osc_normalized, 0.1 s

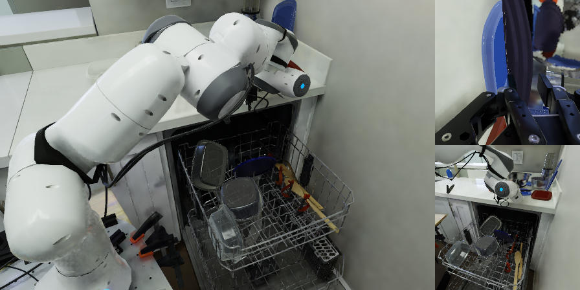R 773 352 60, 26 93 -27, 7 26 96, 31. Camera 50 -420 547, 45 63 -64, 81 -59 -1

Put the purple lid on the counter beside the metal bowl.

[0.000, 0.000, 0.000, 0.000, 0.000, 0.000, 0.30]
